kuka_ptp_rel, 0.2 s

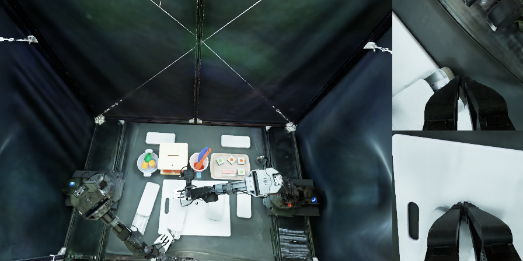R joints 4 29 2 -16 44 96, -7 46 26, 17 28 -94, 19 -95 -25, 0. L joints -44 21 20 43 40 -32, -235 86 26, 15 -48 -86, -68 59 -44, 0. Camera -212 -6 1234, 43 0 -90, 3 -100 2

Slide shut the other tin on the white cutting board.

R: PTP_REL {A1 0.45, A2 0.39, A3 -0.92, A4 2.39, A5 0.44, A6 -2.50}
